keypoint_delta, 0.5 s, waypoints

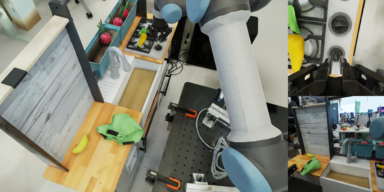R 81 779 883, 0 100 0, 98 0 -19, 16. Camera 1227, 0 83 55, 100 0 0

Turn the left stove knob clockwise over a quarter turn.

R500510499496501500505500500
